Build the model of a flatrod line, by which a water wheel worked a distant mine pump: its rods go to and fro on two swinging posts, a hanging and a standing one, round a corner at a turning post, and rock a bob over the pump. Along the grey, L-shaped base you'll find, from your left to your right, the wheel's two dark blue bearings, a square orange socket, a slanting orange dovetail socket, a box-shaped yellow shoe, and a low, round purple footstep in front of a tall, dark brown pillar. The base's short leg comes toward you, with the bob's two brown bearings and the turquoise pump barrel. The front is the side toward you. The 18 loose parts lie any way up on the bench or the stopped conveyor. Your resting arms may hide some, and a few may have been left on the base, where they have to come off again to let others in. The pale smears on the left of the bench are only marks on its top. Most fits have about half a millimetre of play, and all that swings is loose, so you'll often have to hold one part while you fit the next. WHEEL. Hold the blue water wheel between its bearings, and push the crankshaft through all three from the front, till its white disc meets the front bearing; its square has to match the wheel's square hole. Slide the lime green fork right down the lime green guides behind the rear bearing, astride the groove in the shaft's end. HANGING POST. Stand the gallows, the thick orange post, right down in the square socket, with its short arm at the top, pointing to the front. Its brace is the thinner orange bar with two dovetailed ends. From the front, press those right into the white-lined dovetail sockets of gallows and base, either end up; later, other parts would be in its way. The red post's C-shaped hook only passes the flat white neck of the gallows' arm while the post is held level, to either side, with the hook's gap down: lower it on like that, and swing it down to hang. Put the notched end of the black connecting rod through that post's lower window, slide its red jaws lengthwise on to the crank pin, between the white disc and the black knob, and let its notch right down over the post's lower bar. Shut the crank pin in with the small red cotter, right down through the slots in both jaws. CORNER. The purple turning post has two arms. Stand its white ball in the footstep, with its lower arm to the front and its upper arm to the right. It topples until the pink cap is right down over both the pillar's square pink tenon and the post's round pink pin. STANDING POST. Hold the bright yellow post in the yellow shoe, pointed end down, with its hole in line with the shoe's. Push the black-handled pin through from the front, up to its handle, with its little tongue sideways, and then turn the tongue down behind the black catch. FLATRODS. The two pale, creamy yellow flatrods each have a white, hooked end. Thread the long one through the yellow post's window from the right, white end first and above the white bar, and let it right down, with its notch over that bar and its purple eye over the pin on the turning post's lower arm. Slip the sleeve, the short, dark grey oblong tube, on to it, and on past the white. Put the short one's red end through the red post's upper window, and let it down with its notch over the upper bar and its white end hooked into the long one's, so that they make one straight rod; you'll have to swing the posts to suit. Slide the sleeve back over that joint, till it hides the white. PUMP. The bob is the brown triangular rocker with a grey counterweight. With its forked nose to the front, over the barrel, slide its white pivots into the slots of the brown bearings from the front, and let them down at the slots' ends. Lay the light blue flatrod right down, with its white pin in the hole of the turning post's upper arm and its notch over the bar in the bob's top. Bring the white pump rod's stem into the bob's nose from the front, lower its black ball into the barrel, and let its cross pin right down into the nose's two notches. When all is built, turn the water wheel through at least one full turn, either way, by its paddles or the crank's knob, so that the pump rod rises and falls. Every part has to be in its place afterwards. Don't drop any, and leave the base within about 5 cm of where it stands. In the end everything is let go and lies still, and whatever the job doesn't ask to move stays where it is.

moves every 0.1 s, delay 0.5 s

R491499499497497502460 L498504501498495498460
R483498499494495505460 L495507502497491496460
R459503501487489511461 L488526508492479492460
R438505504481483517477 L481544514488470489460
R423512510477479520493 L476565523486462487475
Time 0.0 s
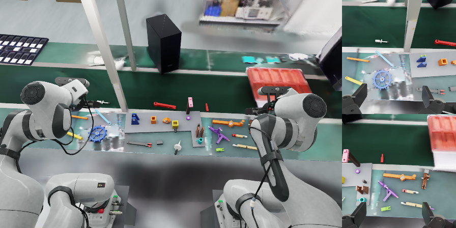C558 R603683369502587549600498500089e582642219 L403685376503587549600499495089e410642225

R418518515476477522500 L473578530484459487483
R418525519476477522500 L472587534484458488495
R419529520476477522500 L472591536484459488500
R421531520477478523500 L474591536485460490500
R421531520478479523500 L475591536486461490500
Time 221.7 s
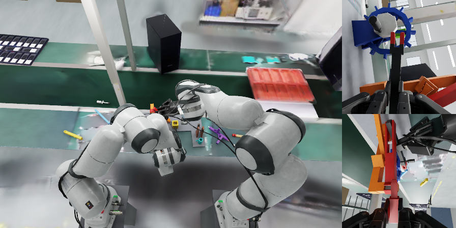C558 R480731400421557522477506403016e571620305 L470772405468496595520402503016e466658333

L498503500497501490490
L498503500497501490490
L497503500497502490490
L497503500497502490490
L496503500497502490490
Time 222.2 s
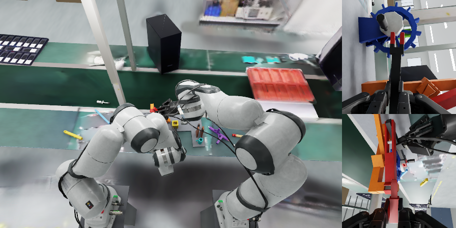C558 R480731400421557522477506403016e571620305 L470773405468499595512401503016e466657333

L496503499497503490490
L497502499497503492490
L499501499497503493490
L500500500497503494490
L500500500497503495490
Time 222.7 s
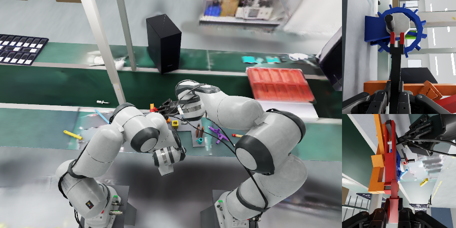C558 R480731400421557522477506403016e571620305 L470774405467501595505400502016e465657334

L500499500496503495490
L499499500496503496490
L499499499497502498490
L500498499
hold
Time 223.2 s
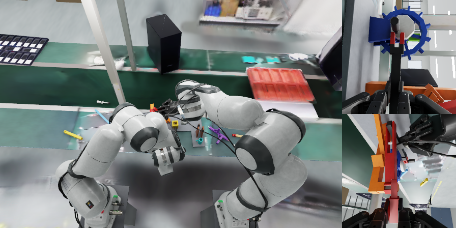C558 R480731400421557522477506403016e571620305 L469775405467502594500400502016e465657334

L501498501
L501498501
L501498501
L501498502
L501498502
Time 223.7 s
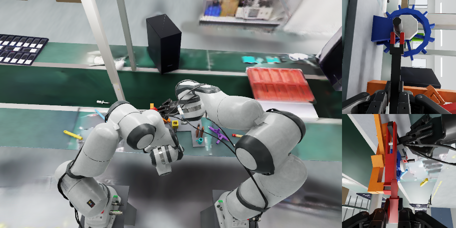C558 R480731400421557522477506403016e571620305 L469776405470507595497400506016e462654335

L501498502
L501498502
L501498502
L501498501
hold
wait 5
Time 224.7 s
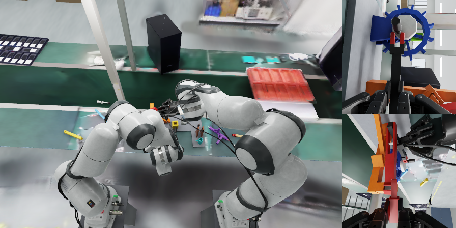C558 R480731400421557522477506403016e571620305 L469775405470506595497400505016e462654335

hold
L499502500
L499502500
L498502500
L497502500
L497502499
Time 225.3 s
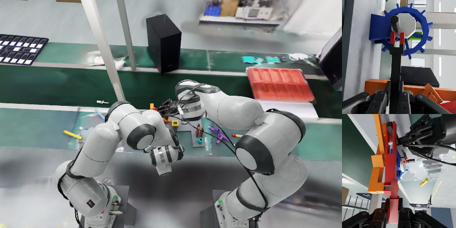C558 R480731400421557522477506403016e571620305 L469774405470506595497400505016e462654335

L496503499
L496503499
L495503498500499501490
L494503498
L493503498
L492503498
L492503498500500502490
L491503498
L490503498
L490503497
L490503497
L488503497500500502490
L486503497
L484503497
L482503497500500503490
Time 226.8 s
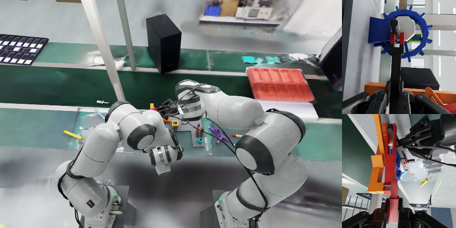C558 R480731400421557522477506403016e571620305 L467775405470505595498400505016e462654335

L482502497
L482501498
L483501498
L486501498500501500490
L487501498
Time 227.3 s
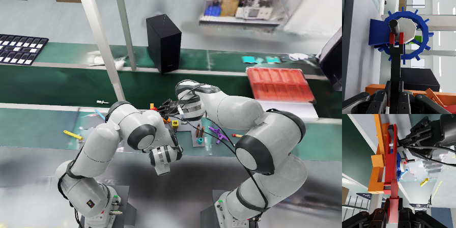C558 R480731400421557522477506403016e571620305 L466775405469505595499400505016e462654335

L489501497500501497490
L489502497500501496490
L488502497500501496490
L489502497500501497490
L489502497499501497490
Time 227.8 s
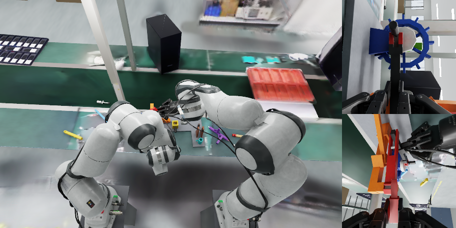C558 R480731400421557522477506403016e571620305 L462776405468504595501400505016e462655335

L491502497499501497490
L494501498499501497490
L495501498499501497490
L495501498499501497490
L495501498
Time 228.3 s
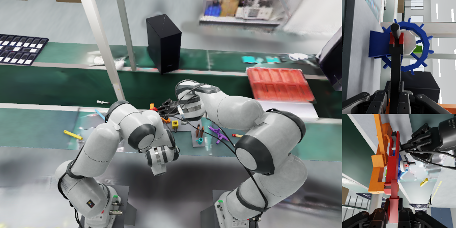C558 R480731400421557522477506403016e571620305 L460776405469504595500400504016e462655335

L495500498
L497500499
hold
L502500499
L503500499
